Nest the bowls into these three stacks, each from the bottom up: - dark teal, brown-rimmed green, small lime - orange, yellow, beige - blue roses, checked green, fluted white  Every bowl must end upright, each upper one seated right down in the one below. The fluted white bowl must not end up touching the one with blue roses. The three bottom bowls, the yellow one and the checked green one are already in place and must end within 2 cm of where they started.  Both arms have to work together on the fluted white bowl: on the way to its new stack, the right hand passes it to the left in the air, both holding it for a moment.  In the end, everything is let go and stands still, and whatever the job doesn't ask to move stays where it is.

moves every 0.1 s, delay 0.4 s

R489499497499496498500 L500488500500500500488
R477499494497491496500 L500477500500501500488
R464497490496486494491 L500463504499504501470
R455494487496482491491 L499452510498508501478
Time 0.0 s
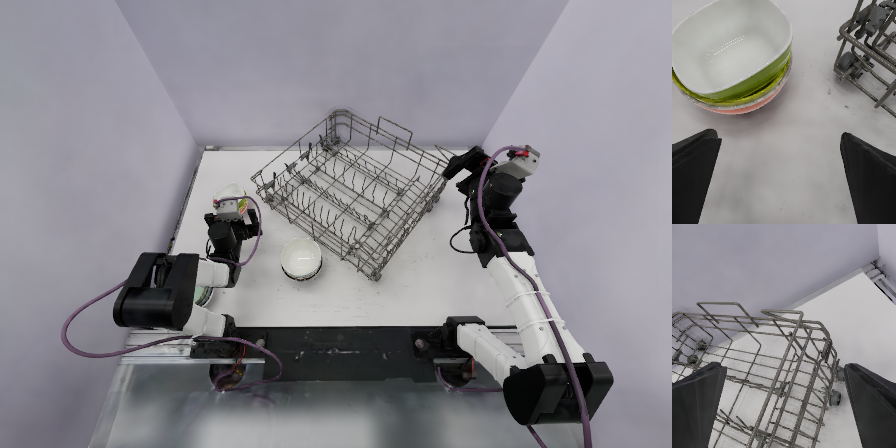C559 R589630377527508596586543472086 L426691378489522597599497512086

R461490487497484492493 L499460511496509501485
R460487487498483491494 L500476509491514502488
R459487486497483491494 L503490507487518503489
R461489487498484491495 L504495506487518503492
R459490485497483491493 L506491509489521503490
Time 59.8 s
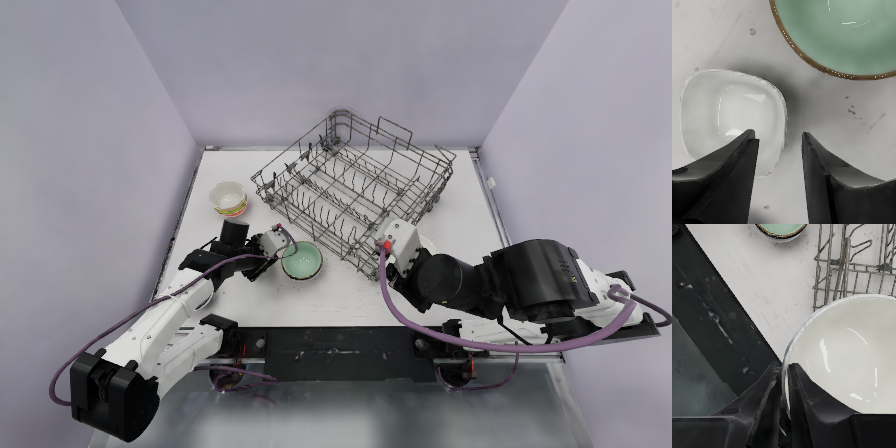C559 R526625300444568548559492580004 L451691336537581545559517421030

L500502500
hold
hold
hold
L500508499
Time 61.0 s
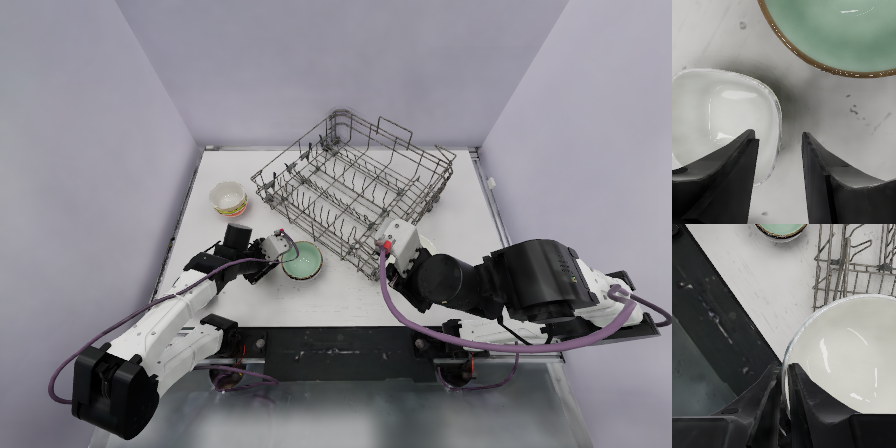C559 R526625300444568548559492580004 L450696335536582544557517420030

L500506503
L499508503
L499506503
L499503503
L500500502
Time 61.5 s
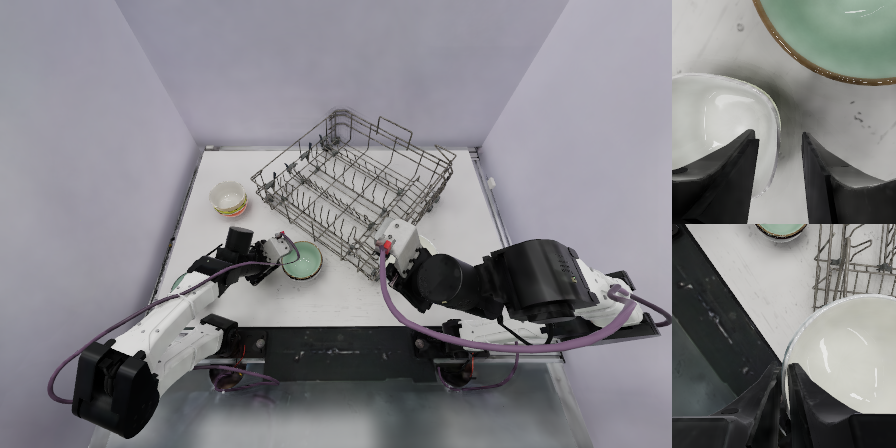C559 R526625300444568548559492580004 L451699335537581545557519420030

hold
hold
hold
L500500500500499499470
L500499500500499499470
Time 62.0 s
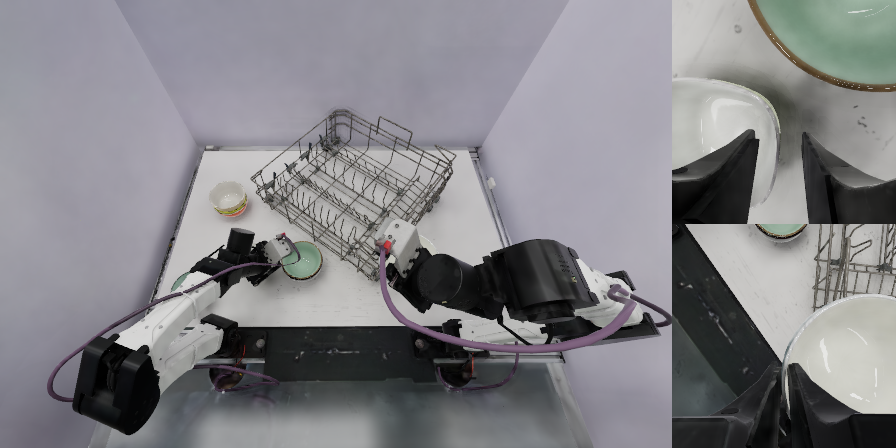C559 R526625300444568548559492580004 L451701336537581545557519420030

L500499500500499499482
hold
hold
hold
L501491504501500499499
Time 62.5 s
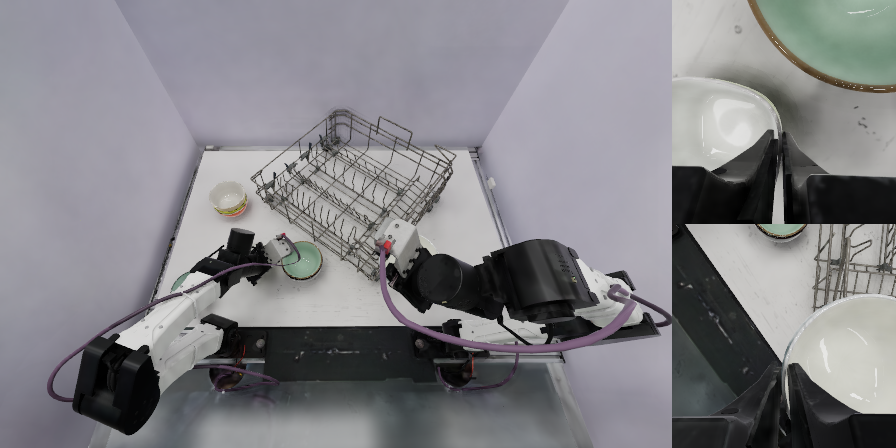C559 R526625300444568548559492580004 L451701336537581546557519420003

L503481507503500498499
L503475507
L504468507503501498499
L503467503501501499499
L501471498498501500499
L500481495
L500488496
L500492497
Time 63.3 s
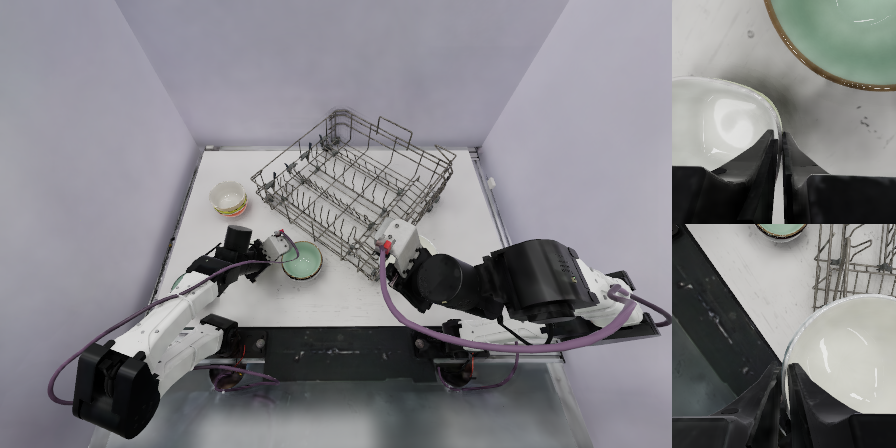C559 R526625300444568548559492580004 L451696337537580548558521421003

L501492500
L502490502
L503490503
L503491503
L502494502
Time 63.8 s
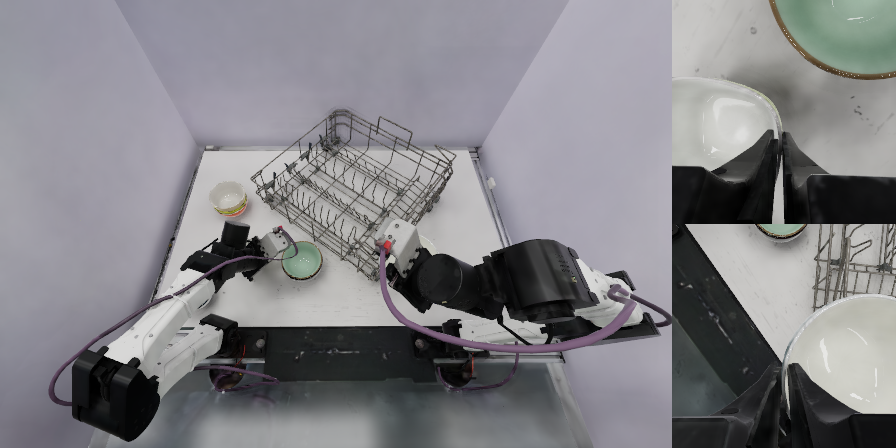C559 R526625300444568548559492580004 L450693336536582545558518420003

L501498500
hold
hold
hold
hold
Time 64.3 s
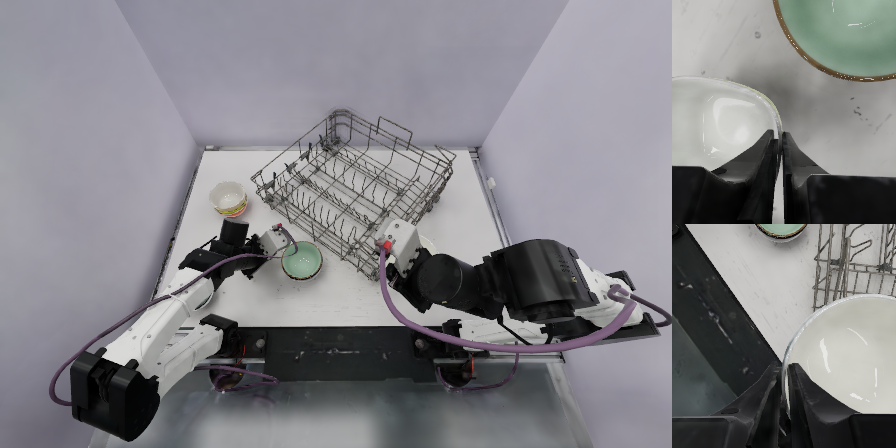C559 R526625300444568548559492580004 L451690337537581546558519420003

L505488494501503500499
L510477487500506500499
L518460478500511499499
L524452470499514499499
L531454464496517500499
L535460461494519501499
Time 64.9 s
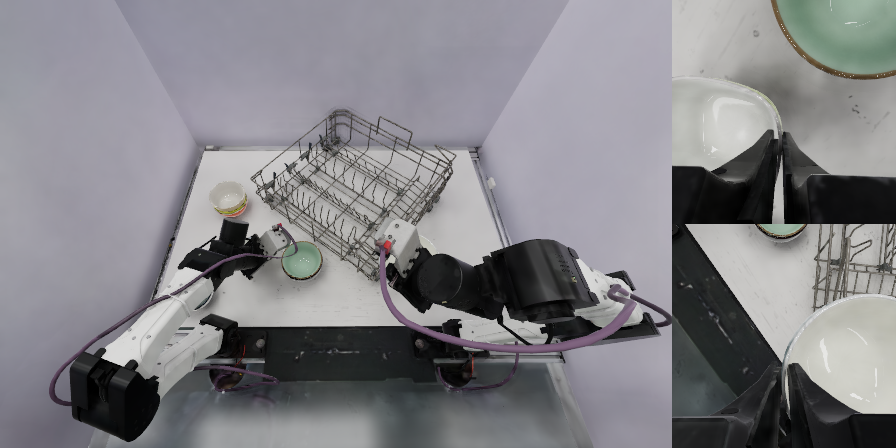C559 R526625300444568548559492580004 L451688336538581545556519419003

L537479469492519502499
L537494480492517503499
L528507490492512504499
L528519499494511503499
L529523506496510500499
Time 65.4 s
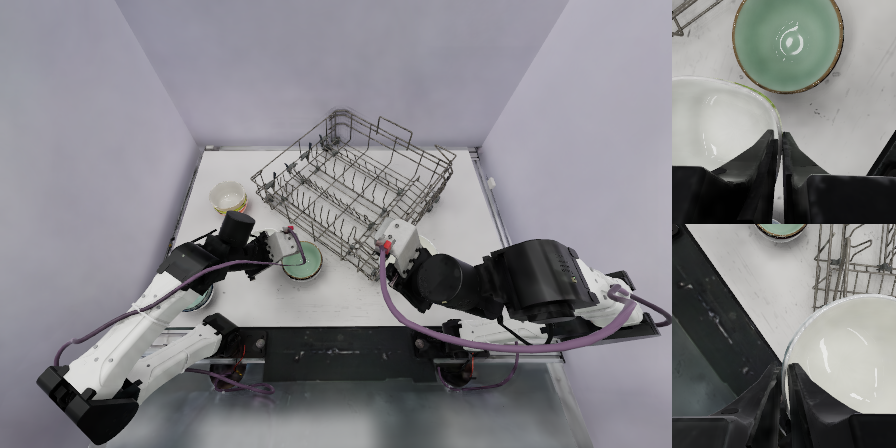C559 R526625300444568548559492580004 L465667327552576538535522409003

L529520509499510498499
L528529511500510498499
L524535509501509498499
L517533505501507498499
L513530503501505498499
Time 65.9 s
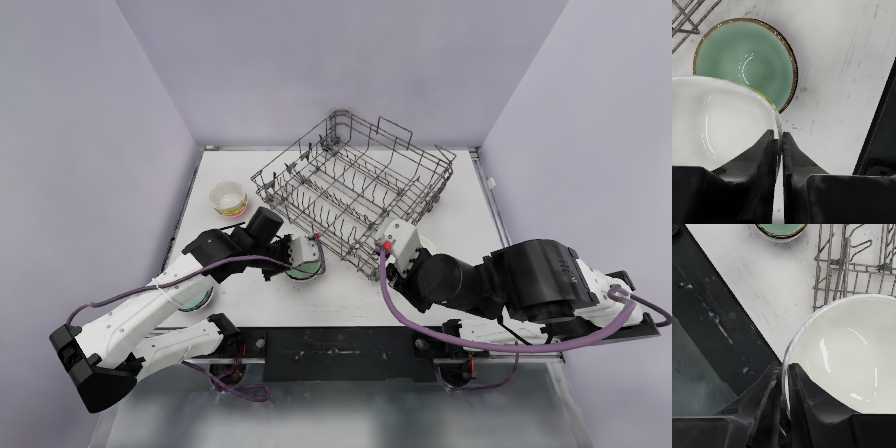C559 R526625300444568548559492580004 L476670324554581522518514403003

L510525503501504498499
L508525502501503498499
L506522500
L504520499
L503518499
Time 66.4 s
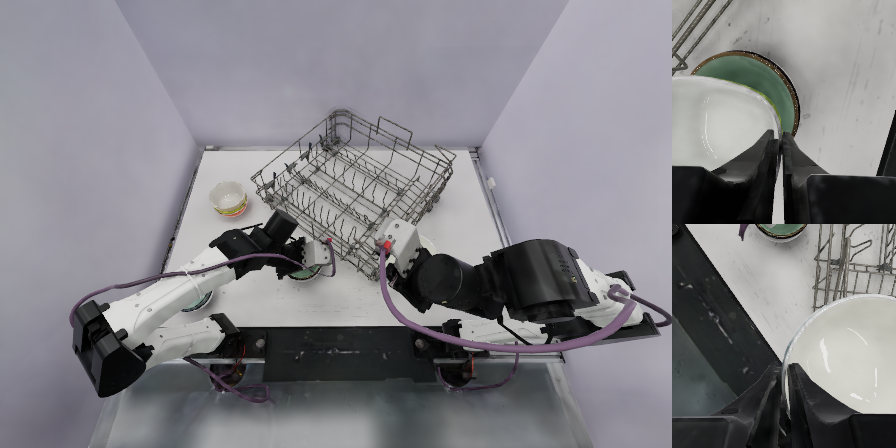C559 R526625300444568548559492580004 L482679327556581518511514402003

L503519499
L502521498
L502521498
L501521497
L501518497
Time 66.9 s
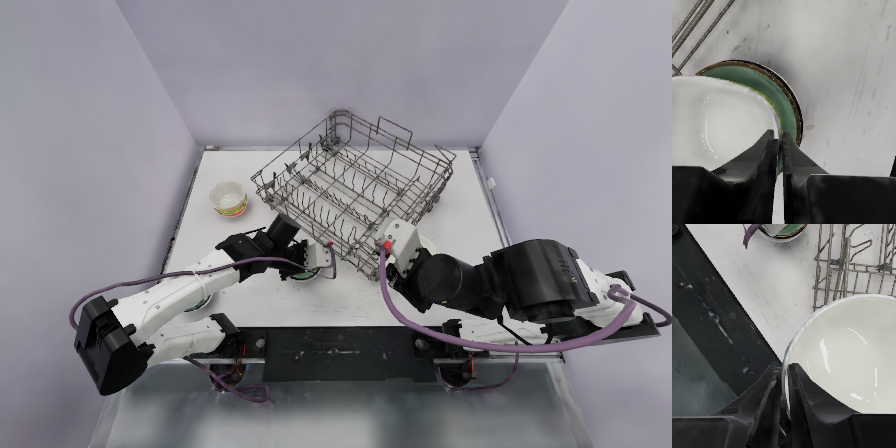C559 R526625300444568548559492580004 L483683328558580518510515402003

L501515497
L501512497
L501512497
L500512496
L500512496
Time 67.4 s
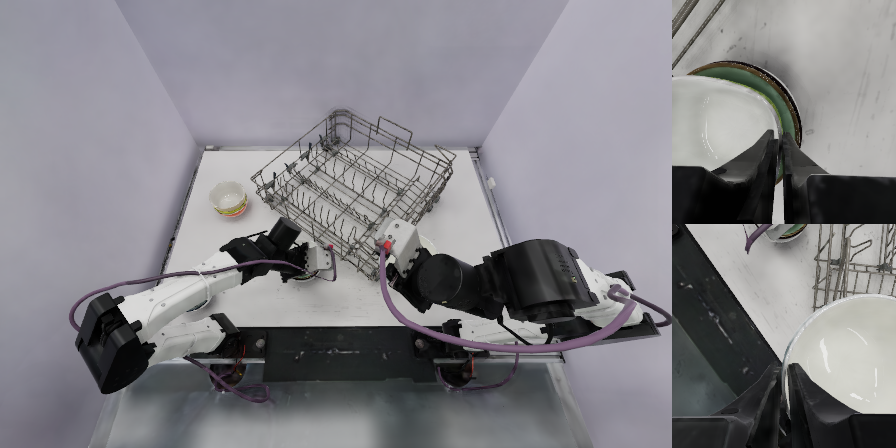C559 R526625300444568548559492580004 L483687328558580518510515402003

L499511496
L500506498
hold
hold
hold
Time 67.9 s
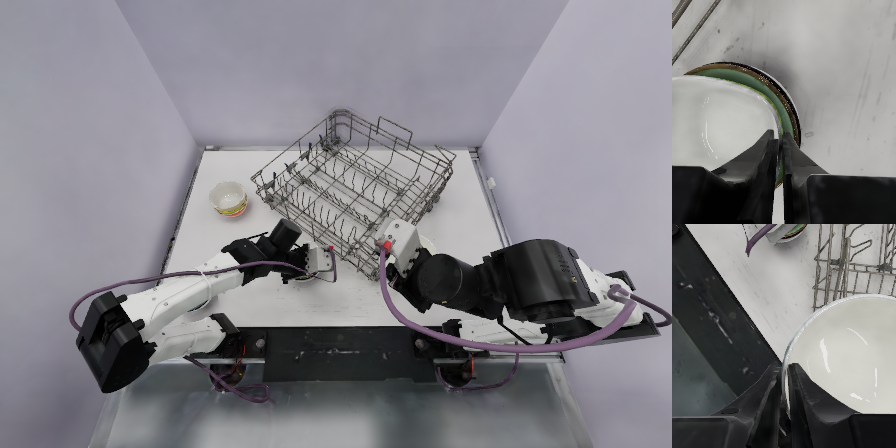C559 R526625300444568548559492580004 L483689327557580517510514402003

hold
hold
hold
R493508489499496500497 L500500499500500501514
R486515478499493500497 L500500499500500501514
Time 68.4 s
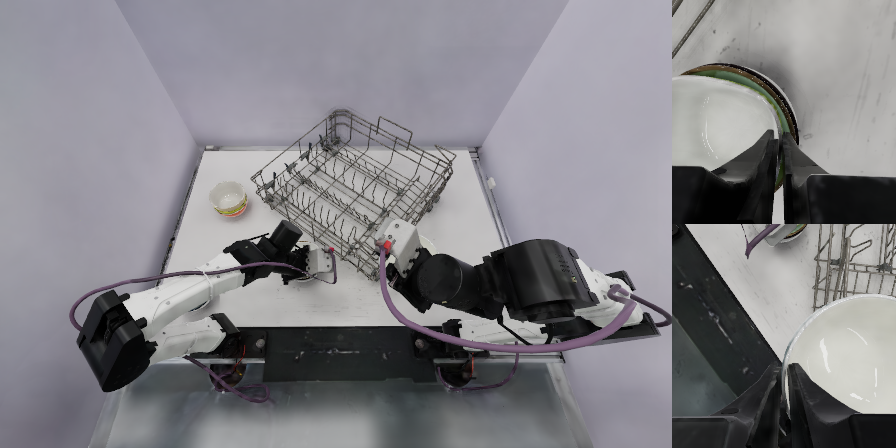C559 R526625300444568548559492580004 L483690327558580517509514401003

R486515478499493500497 L500500499500500501512
R482516477500494502497
R478516479500495503497 L498500501
R474522474501492502497
R477516479500494503497
R474517482500494503497 L500488502500499500500
R470519482500493503497 L501476502501498499500
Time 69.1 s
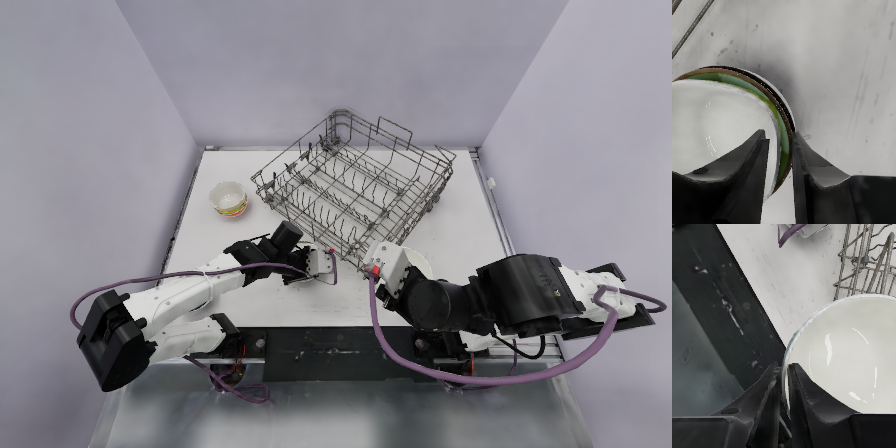C559 R522631292441570541551492586004 L484690327558580516508514401015

R466525478500490502497 L503465503
R470521480500490502497 L503466504502498498500
R467521482500488502497 L497470507500495500500
R465522485499486502497 L490475509498492502500
R461527485499484502497 L486474513496489503500
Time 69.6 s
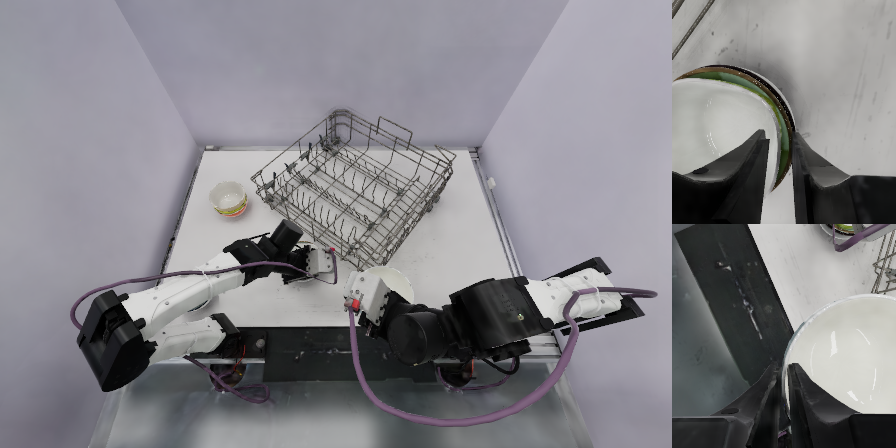C559 R514639284438570535542493590004 L484688327558580516508514401015

R466523487499485501497 L487480513496489503500
R464521493499485502497 L484485513494487504510
R462519498499484503497 L480488512492485505510
R458523502499483503497 L478484515491482506507
R465520500499485502497 L481485513493484505500
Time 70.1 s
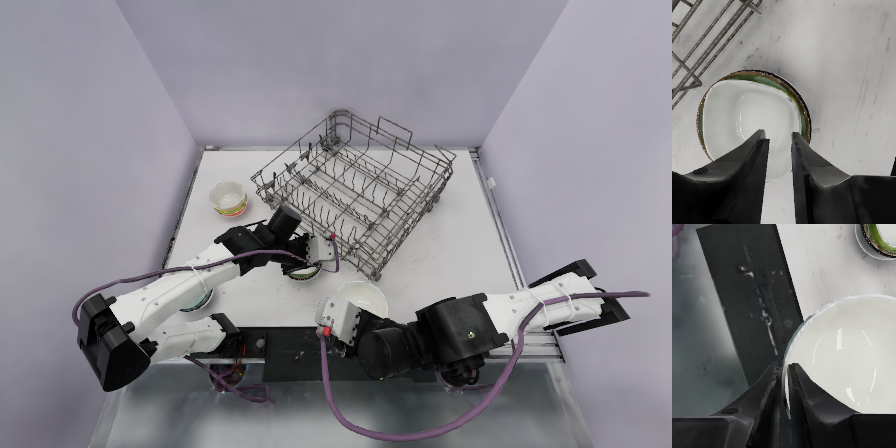C559 R503651279435571526529492595004 L484676331558579520513515402015

R464519502499484503497 L480486508493485505506
R463517506499484504497 L478487503492484505506
R459519513499484504497 L475484503491482505500
R466516511499486503497 L479486503492484504500
R466514511499486503497 L477486497491484505500
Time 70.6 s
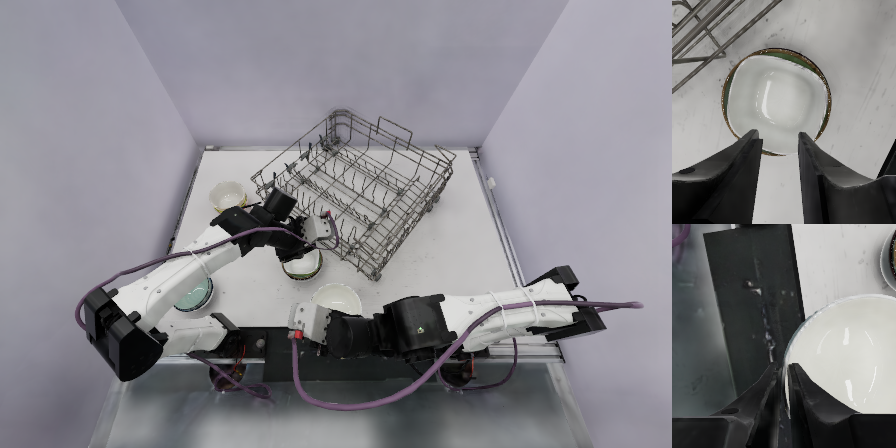C559 R492660280433573517517492598004 L480671336551583522526509404026

R466511513499486504497 L475486491490483505500
R462510519499487505497 L473484488490481505500
R468504515499489505497 L477486490492484504500
R470495511499490507497 L478487484492484504500
R472486506499491509497 L479487479492484504500
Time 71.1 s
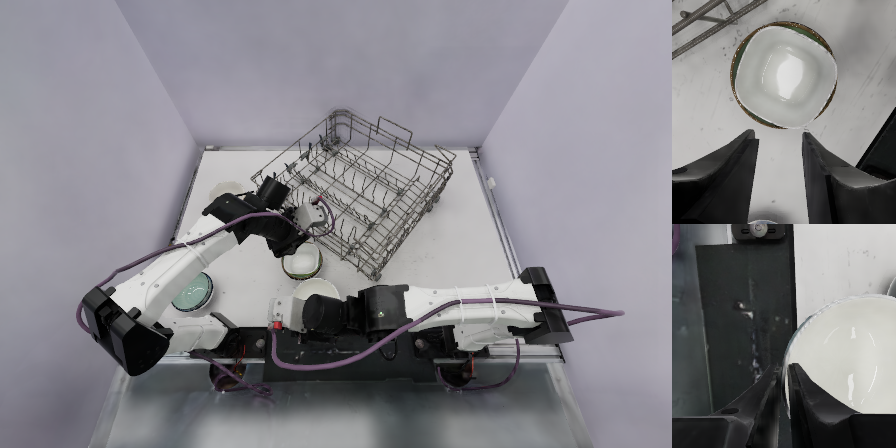C559 R483668287433574510507493599004 L474667337545587522539503408031

R472484507499492509497 L479486477493483503500
R474487507500494508497 L480484478495484502500
R480489505500495506497 L486489481497487502500
R485489501500495506497 L492493484498490501500
R487487498499495506497 L496498487499493501500
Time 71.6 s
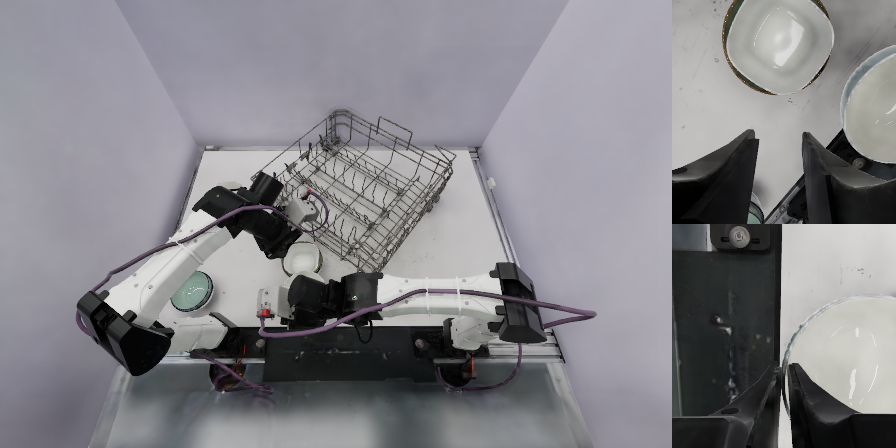C559 R475674294434575505500494600004 L468664332536591519555496416031

R488486498499496506497 L498501488499495501500
R488486498499496506497 L498503488499495502500
R488486499499497506497 L497505488499495502500
R489488499499497506497 L498505490499495502500
R493492499500498504497 L497504493500496501500
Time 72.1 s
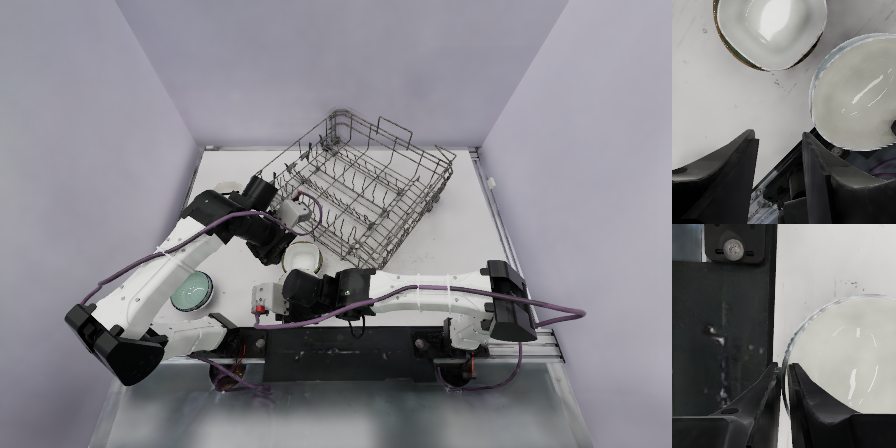C559 R473675296434575505499493600004 L466662328534592520562494422031

R497497499 L496501496500496500500
L496501498501497500500
L496500499501497500500
L497500499
L497500499
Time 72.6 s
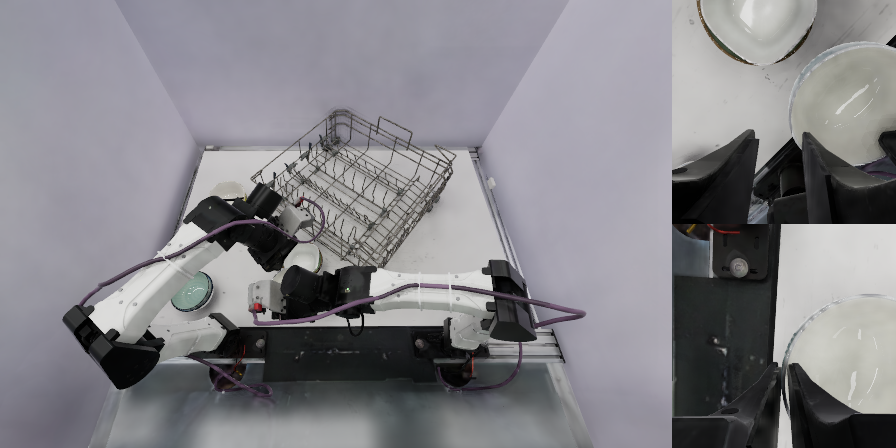C559 R471672295430571502497494600004 L466663325533593519563494423031

L497499500
L498500500
hold
hold
hold
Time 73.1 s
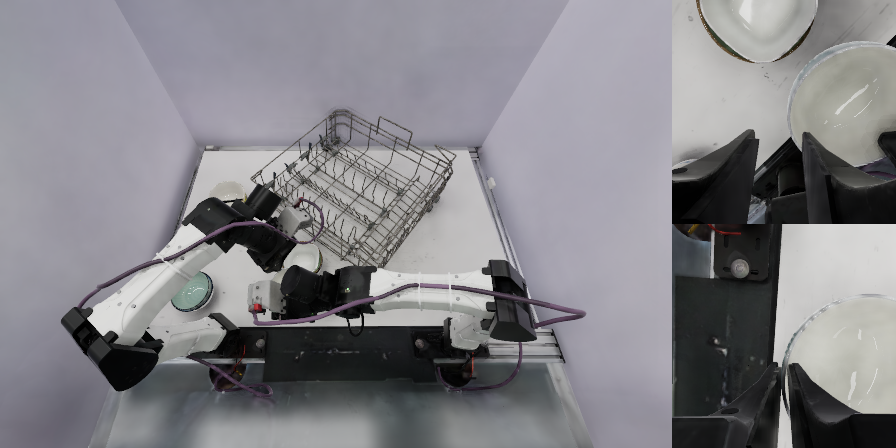C559 R470672295430571502496494600004 L466663324533592520564494424031

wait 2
L502508497499500502500
L504515494498500504500
L505517493498500505500
L504516496499500503500
L503513500
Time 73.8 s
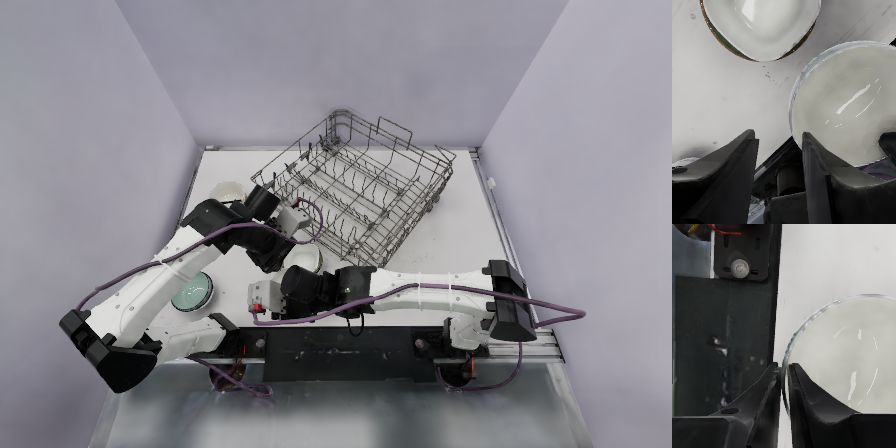C559 R470672295430571502496494600004 L466664324532592521566494425031

L502513501
L502508501
L503506501
L503506501
L502508500
